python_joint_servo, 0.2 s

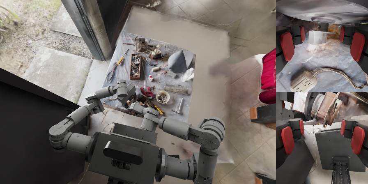R joints 38 103 149 90 129 -44 -87, 299 18 204, 11 23 -97, -19 -95 -25, 106. L joints -138 -102 149 -80 -42 108 46, 403 108 32, -5 -9 -99, -87 49 0, 106. Camera 128 -36 1303, 30 7 -95, 23 -97 0
right.servo_j([0.663, 1.796, 2.604, 1.565, 2.258, -0.770, -1.517])
right.gripper.move(0.106)
left.servo_j([-2.402, -1.774, 2.607, -1.393, -0.739, 1.883, 0.804])
left.gripper.move(0.106)

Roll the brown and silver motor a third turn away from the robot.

right.servo_j([0.664, 1.803, 2.605, 1.554, 2.268, -0.777, -1.498])
left.servo_j([-2.400, -1.778, 2.612, -1.394, -0.737, 1.883, 0.799])
